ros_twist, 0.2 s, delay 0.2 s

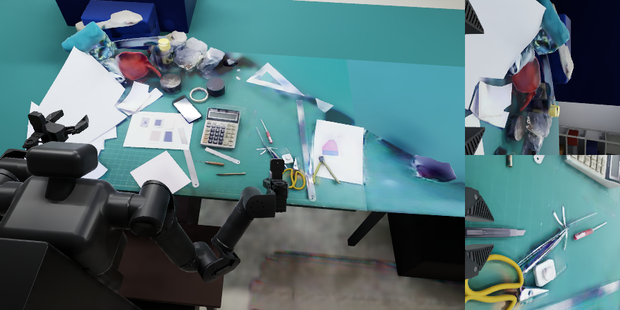R 324 -600 39, 65 6 -76, 9 -100 0, 30. L 481 223 200, 95 -17 -28, -16 -99 3, 108. Camera -351 -492 1257, 54 5 -84, 9 -100 0

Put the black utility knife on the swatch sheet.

right_twist: {linear: {x: 0.003, y: 0.002, z: -0.014}, angular: {x: 0.01, y: -0.01, z: 0.00}}
right_gripper: {position: 0.028}
left_twist: {linear: {x: 0.000, y: 0.000, z: 0.000}, angular: {x: 0.00, y: 0.00, z: 0.00}}
left_gripper: {position: 0.108}
